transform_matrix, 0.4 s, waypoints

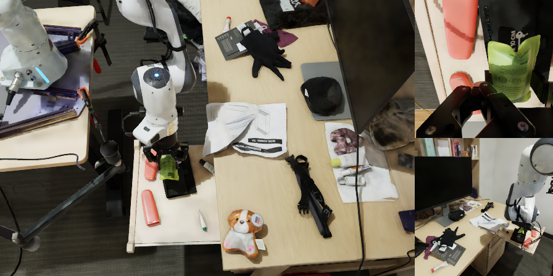R 380 -375 9, -3 -31 -95, 100 -5 -1, 50. Camera 460 -835 1071, 5 46 -89, 99 -11 -1
matrix: 0.044 0.999 -0.027 0.380 0.949 -0.051 -0.312 -0.375 -0.313 -0.012 -0.950 0.009; gripper: 0.050

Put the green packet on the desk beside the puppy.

matrix: -0.185 0.980 0.068 0.512 0.918 0.197 -0.343 -0.409 -0.350 -0.001 -0.937 0.080; gripper: 0.010
